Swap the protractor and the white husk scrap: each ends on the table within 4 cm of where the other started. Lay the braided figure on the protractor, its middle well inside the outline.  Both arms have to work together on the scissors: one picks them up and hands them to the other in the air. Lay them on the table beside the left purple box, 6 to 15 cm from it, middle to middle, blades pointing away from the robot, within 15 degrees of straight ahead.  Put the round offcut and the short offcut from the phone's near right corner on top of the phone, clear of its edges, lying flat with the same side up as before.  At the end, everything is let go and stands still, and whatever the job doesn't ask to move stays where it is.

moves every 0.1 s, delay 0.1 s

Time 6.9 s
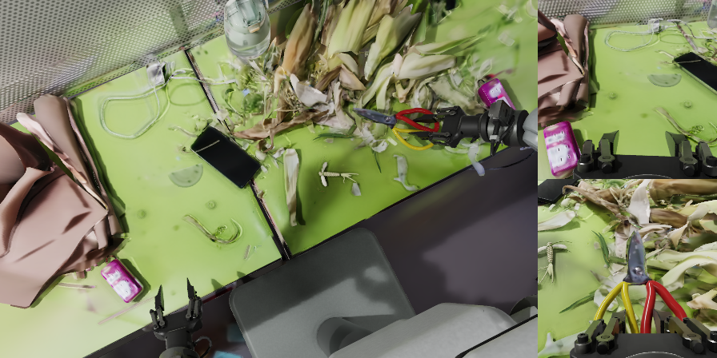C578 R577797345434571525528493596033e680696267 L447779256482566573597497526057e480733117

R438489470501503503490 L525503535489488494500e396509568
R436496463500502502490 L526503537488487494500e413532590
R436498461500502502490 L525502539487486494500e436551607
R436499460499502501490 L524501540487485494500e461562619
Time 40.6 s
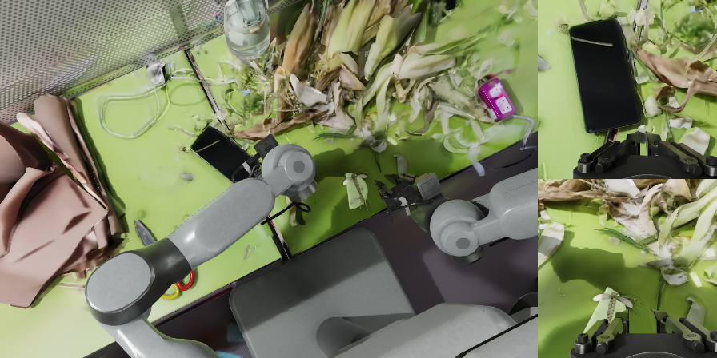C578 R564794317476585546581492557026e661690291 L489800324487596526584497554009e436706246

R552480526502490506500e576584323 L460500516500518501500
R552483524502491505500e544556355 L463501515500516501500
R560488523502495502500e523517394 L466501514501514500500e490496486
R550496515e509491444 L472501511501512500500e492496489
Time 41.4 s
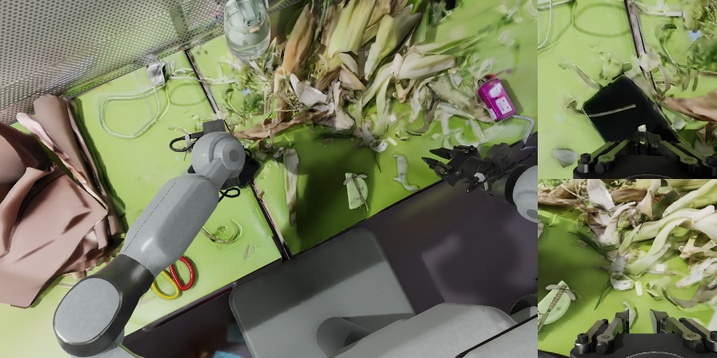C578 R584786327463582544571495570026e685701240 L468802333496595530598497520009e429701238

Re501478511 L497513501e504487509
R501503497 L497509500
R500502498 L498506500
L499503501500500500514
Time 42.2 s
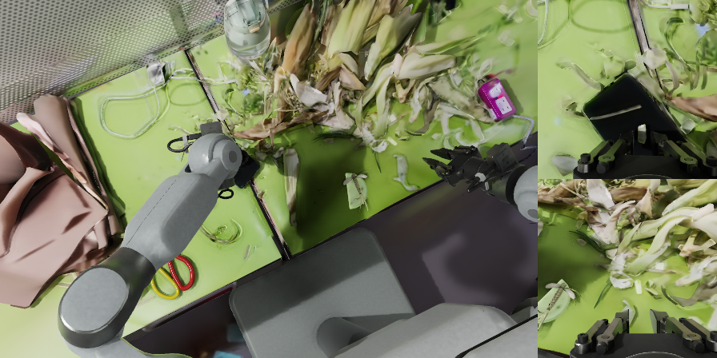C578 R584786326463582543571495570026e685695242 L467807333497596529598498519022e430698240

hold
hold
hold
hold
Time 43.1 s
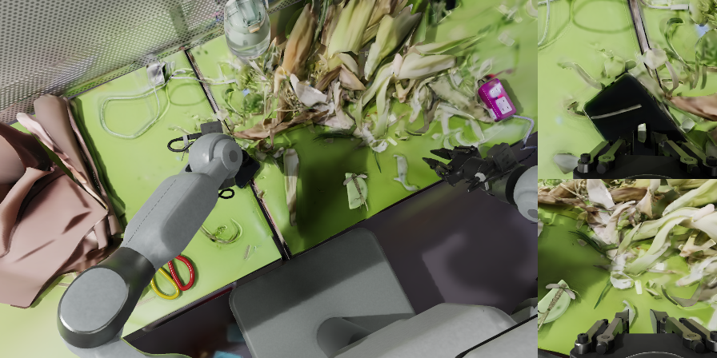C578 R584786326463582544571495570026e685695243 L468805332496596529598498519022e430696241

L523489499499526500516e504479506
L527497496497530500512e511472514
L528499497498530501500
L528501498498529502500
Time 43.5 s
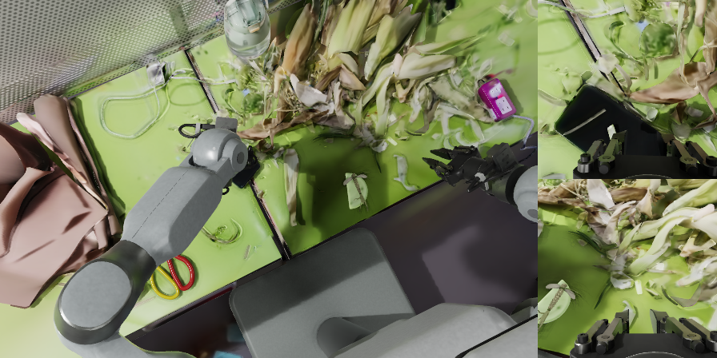C578 R584786326463582544571495570026e685695243 L480800332509596526598497478038e434687245

L527503497498529502500e524473523
L519501499498522501500e522478519
L510501499499515501500
L502500501500507501500
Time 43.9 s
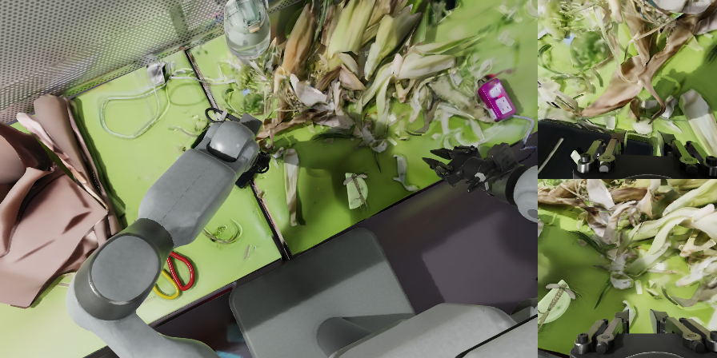C578 R584786326463582544571495570026e685695243 L489801330516597520585497448038e441679251

Le505495503
Le503496502
hold
hold
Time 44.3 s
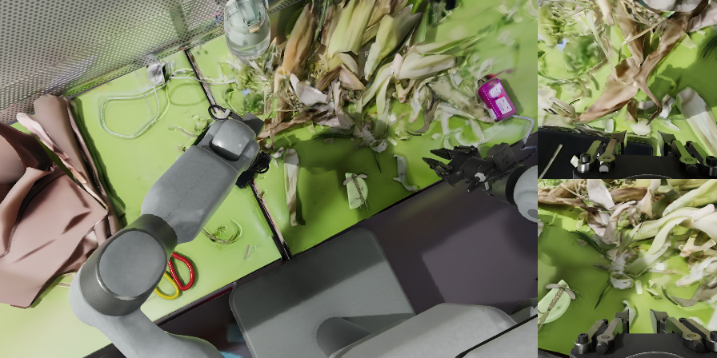C578 R584786326463582544571495570026e685695243 L489801330516597519584497446038e443677253

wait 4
L502507502500499500500
L503514503500497501500
L504517503e514501513
L504515503e516497513
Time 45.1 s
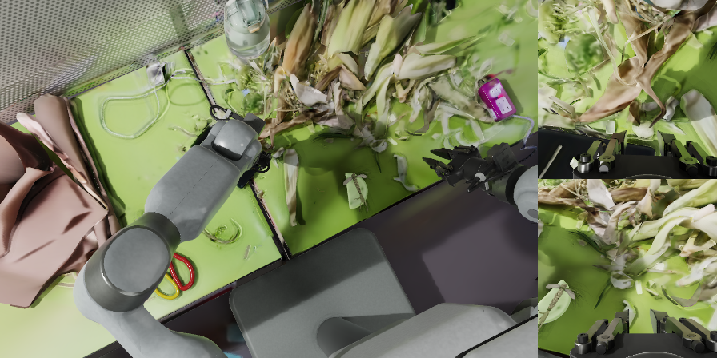C578 R584786326463582544571495570026e685695243 L491805331515597520586497449038e444679255

L498512503
L498511503
L501510502
L502509501e510498508
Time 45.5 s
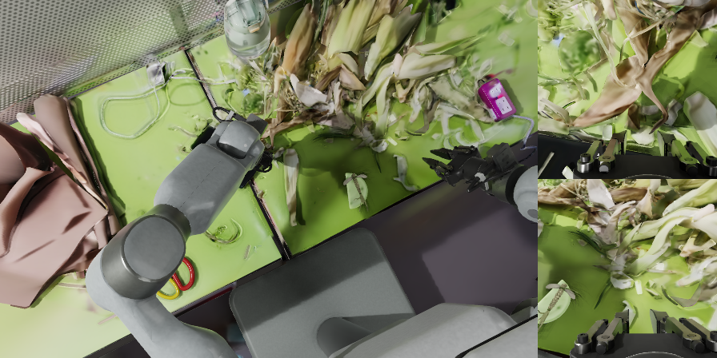C578 R584786326463582544571495570026e685695243 L491810332514597520586498449038e448679258

L500505501500499500495e509496506
L498501500500499501495
L498499501500500500490
L500499500500500500490
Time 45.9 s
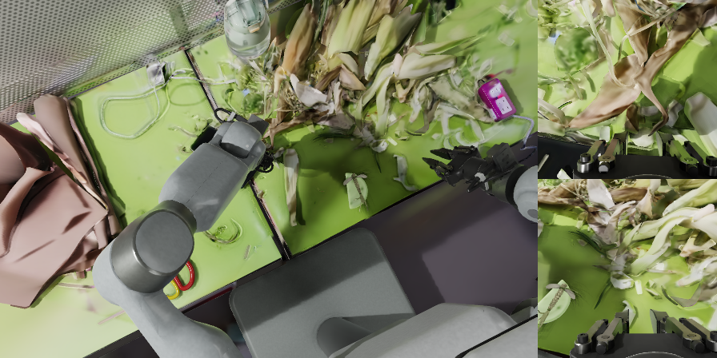C578 R584786326463582544571495570026e685695243 L491811332515597520586497449032e450679259

L499500501500500500490
L499500501500500500490
L499500500500500500495
L500500500500500500495
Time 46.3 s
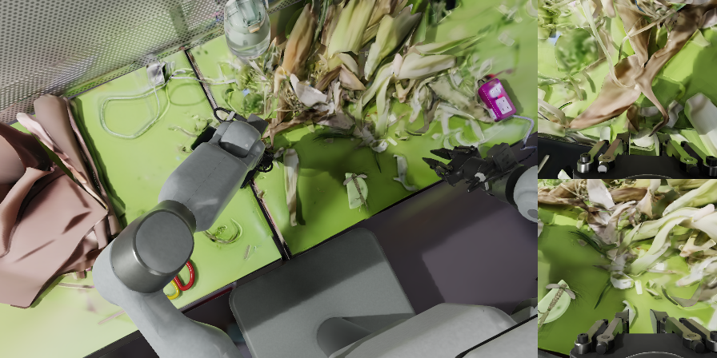C578 R584786326463582544571495570026e685695243 L491811333515597520586497449029e450679259

L500500500500500500495
L500500500500500500505
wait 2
L499493498
L498486496
L497480495
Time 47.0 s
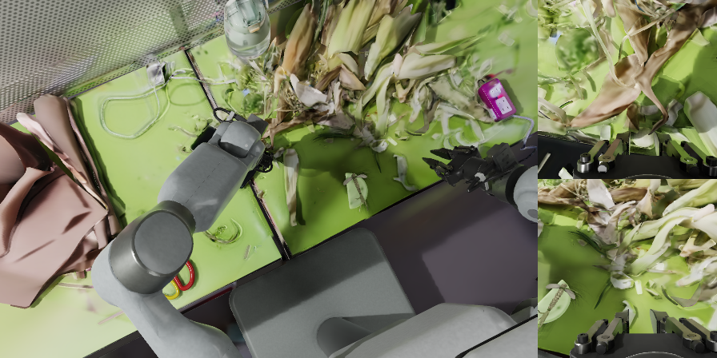C578 R584786326463582544571495570026e685695243 L490809332514597520586498449029e450677259

L498479494
L497480494e500478493
L496481493e502477494
L486488491
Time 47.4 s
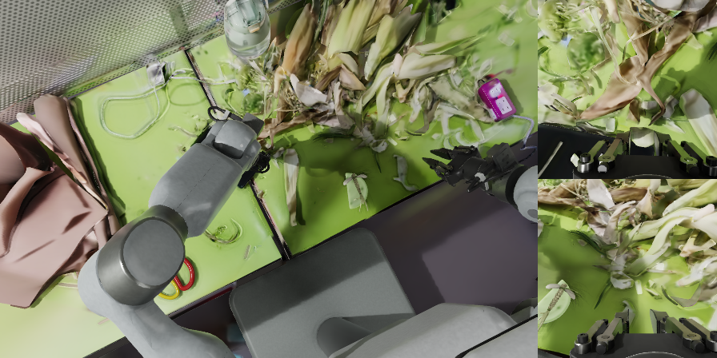C578 R584786326463582544571495570026e685695243 L489801330514597520586498450029e448671256

L479495489
L476501489
L480503491
L485507493e501496499
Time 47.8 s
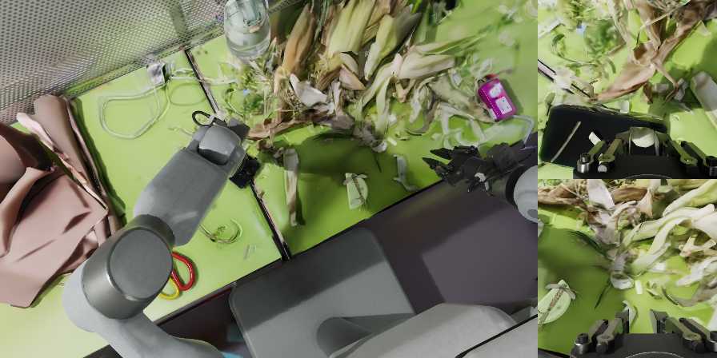C578 R584786326463582544571495570026e685695243 L480800326514597520586498449029e446667252

L489509495e504497502
L494511497
L496512499
L499512499
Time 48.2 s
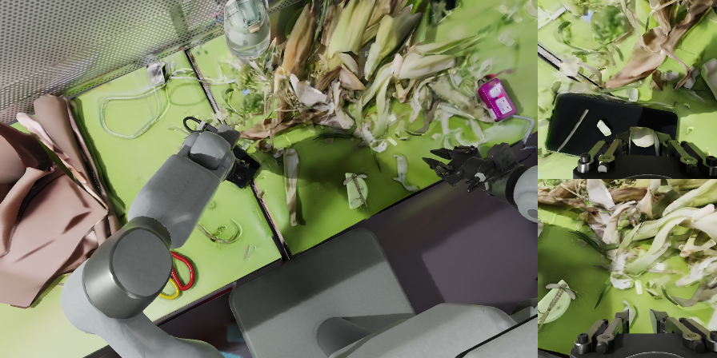C578 R584786326463582544571495570026e685695243 L477804325515597520586497449029e446667252

L500509500
L500505501500500500514
L500502500500500500513
L500501500500500500510
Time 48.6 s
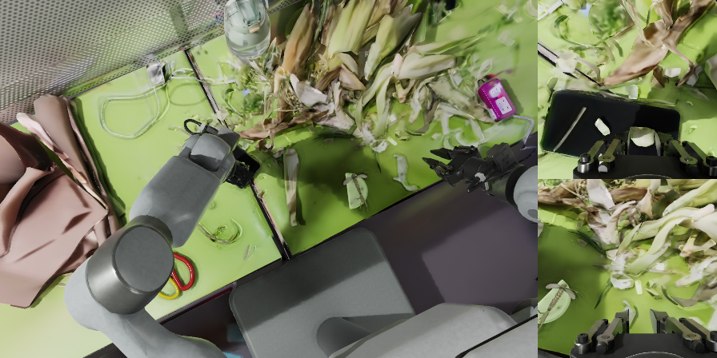C578 R584786326463582544571495570026e685695243 L477806325514597520586497449039e446669253

hold
hold
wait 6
L500491499
L500482499
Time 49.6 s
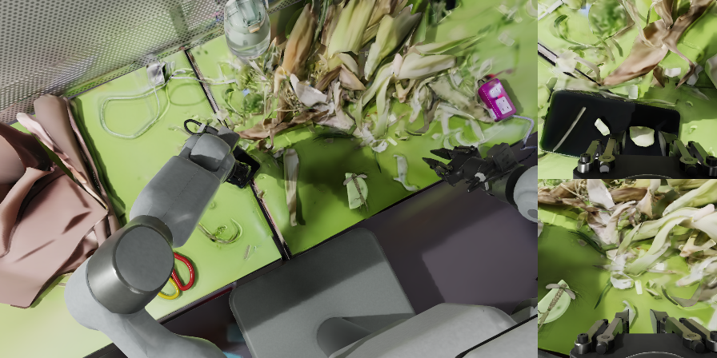C578 R584786326463582544571495570026e685695243 L477805324514597520586497449041e445667251

L498471493502499500500
L497467487503499499500
L494469470506496496500
L490473456510493495500
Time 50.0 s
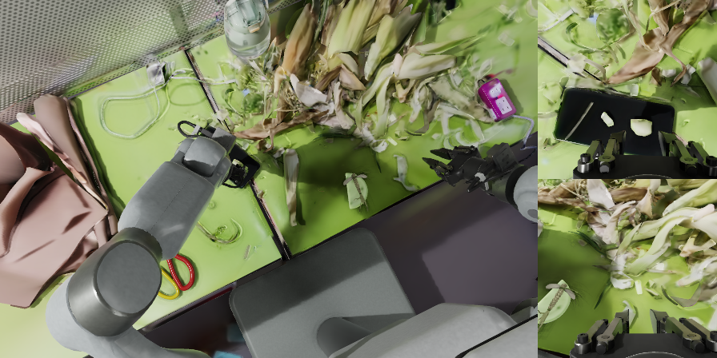C578 R584786326463582544571495570026e685695243 L475795321515596524587499451041e442661244

L490480444510492494500e464484431
L494482443510493494500
L495485452508494495500
L497488460507496495500
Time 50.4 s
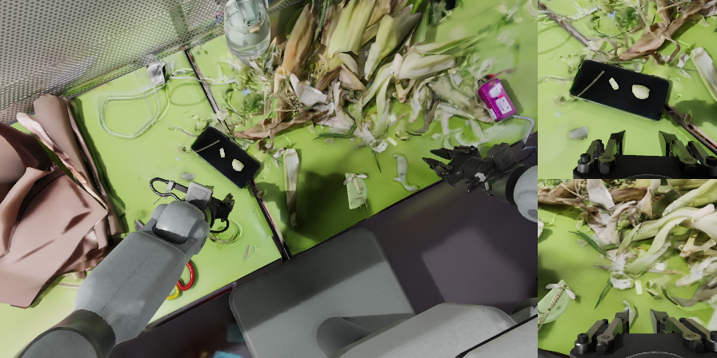C578 R584786326463582544571495570026e685695243 L468786300518589542593499462041e428656217

L499491475505498497500e486506457
L499494483502498498500
L501495494
L501498498
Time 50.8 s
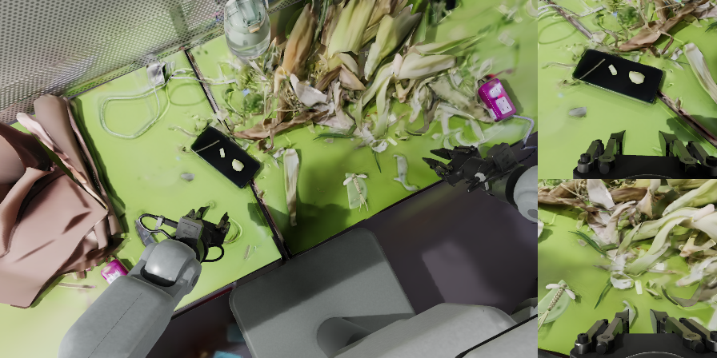C578 R584786326463582544571495570026e685695243 L467784293519587546593498464041e423657204

hold
hold
hold
hold
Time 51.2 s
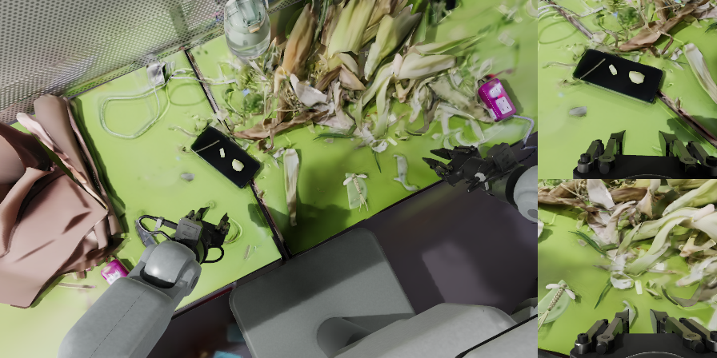C578 R584786326463582544571495570026e685695243 L467783293519587546593498465041e423657203

hold
hold
hold
hold
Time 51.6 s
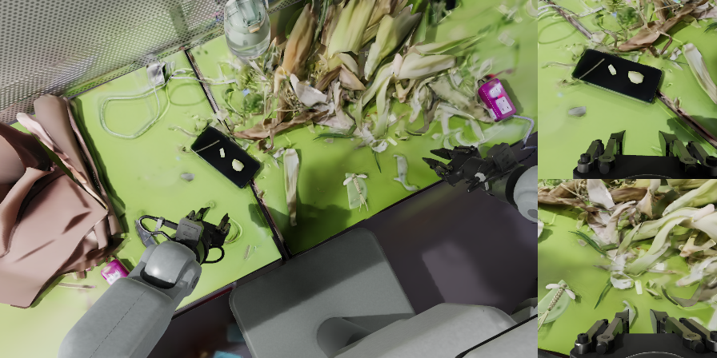C578 R584786326463582544571495570026e685695243 L468783293519587546593498464041e423657203

hold
hold
hold
hold
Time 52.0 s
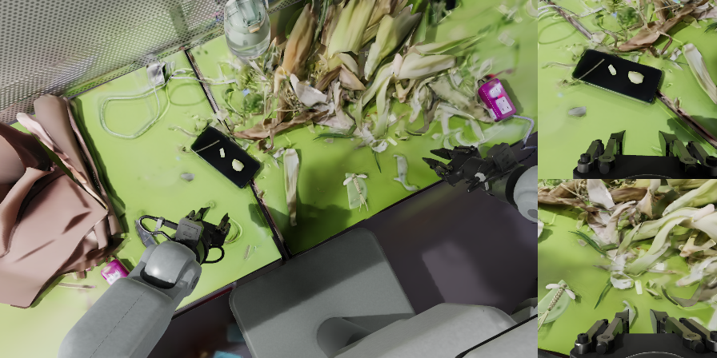C578 R584786326463582544571495570026e685695243 L468783293519587546593498464041e423657203

done
